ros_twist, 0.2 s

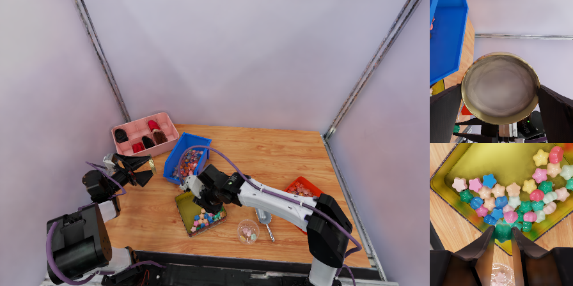R 224 64 106, 13 47 -87, 96 -26 0, 21. L 332 301 213, 85 -53 -1, 2 2 100, 85. Camera -92 31 849, 66 3 -75, 7 -100 2

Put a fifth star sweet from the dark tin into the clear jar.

right_twist: {linear: {x: -0.106, y: -0.239, z: -0.012}, angular: {x: -0.12, y: 0.08, z: -0.19}}
right_gripper: {position: 0.000}
left_twist: {linear: {x: 0.000, y: 0.000, z: 0.000}, angular: {x: 0.00, y: 0.00, z: 0.00}}
left_gripper: {position: 0.072}
